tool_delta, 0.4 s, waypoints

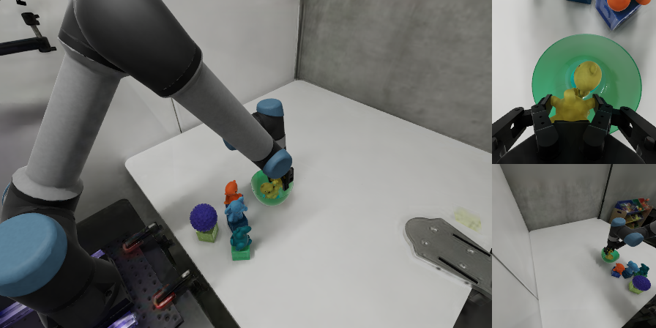R 85 647 590, 11 99 -13, -64 17 75, 61. Camera 728, -3 68 73, 100 5 0

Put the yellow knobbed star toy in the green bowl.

R500500502500500500524
